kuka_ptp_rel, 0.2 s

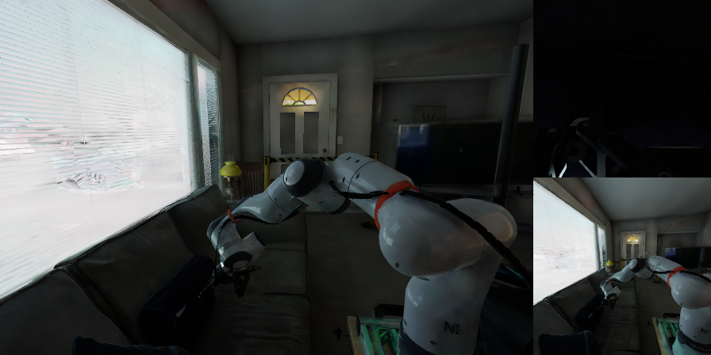R joints -58 73 31 -79 69 173 -124, 656 -424 373, 71 1 -70, -1 100 0, 88. Camera 235 463 991, 16 -97 -16, -99 -16 -3

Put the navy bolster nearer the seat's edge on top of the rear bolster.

PTP_REL {A1 -0.04, A2 -0.05, A3 0.06, A4 -0.09, A5 0.06, A6 0.05, A7 -0.08}
